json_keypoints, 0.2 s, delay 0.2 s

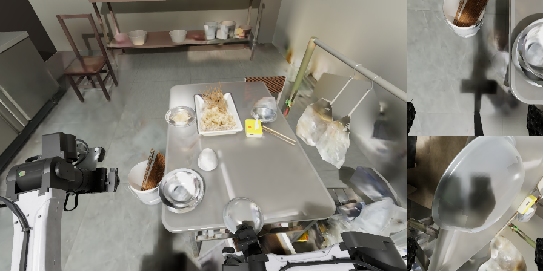R 155 -119 78, 77 -14 -62, 62 35 70, 94. L 275 353 315, 46 -1 -89, 1 -100 2, 94. Camera -50 48 838, 69 -3 -72, -6 -100 -2
{"right": {"points": [61.8, -101.9, 152.2, 119.3, -138.8, 38.3, 190.1, -98.5, 117.9]}, "left": {"points": [220.4, 354.0, 422.0, 275.7, 295.8, 316.2, 274.7, 409.8, 314.4]}}

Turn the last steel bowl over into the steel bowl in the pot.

{"right": {"points": [34.2, -96.8, 109.1, 123.2, -110.8, 11.4, 166.9, -95.5, 115.6]}, "left": {"points": [220.3, 354.0, 422.1, 275.7, 295.7, 316.3, 274.7, 409.7, 314.5]}}
